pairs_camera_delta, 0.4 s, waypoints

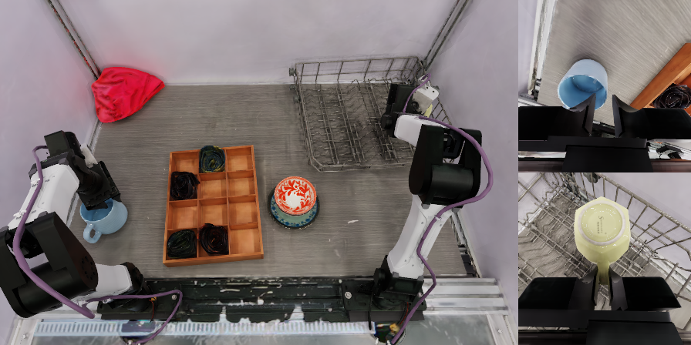R 456 -147 978, 63 -19 75, 65 65 -39, 13. L -406 75 845, -11 20 97, 85 -49 20, 30. Camera 855, -2 -50 -87

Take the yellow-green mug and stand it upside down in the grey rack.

R: position x=+0 y=-1 z=+12 rotation rx=+1.5 ry=+1.2 rz=-0.7 grip=-13 | L: position x=-1 y=-1 z=+14 rotation rx=+1.2 ry=-0.6 rz=+0.9
